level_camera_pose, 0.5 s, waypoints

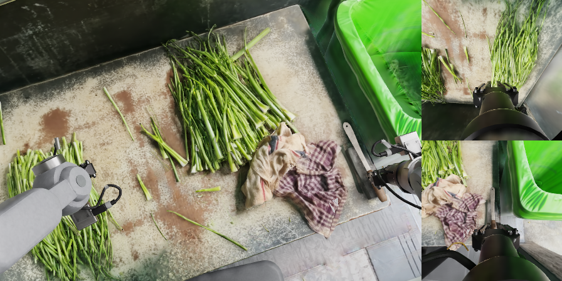R 411 1127 295, -9 96 26, 94 0 33, 20. L -316 1061 283, -18 92 35, -88 0 -47, 19. Camera 1163, 0 95 32, 100 0 0
R603782324491596526594500533020 L421765321482592535412500453019

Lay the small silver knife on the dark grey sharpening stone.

R603782324491596527594500533035 L421765321482592535412500453018
